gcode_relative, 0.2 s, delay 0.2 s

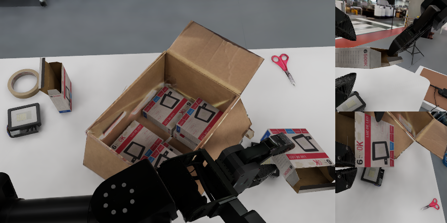R 314 -368 223, 53 34 -78, 5 -93 -37, 3. L 352 -271 237, 26 -87 -42, -30 34 -89, 61. Camera 156 -13 838, 48 -7 -88, -14 -99 0

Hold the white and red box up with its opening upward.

T1 G91 G1 X-0.3 Y-0.3 Z-0.2 A0.0 B0.0 C0.0 S0.0
T2 G91 G1 X0.2 Y-3.9 Z-1.9 A0.0 B0.0 C0.0 S58.4
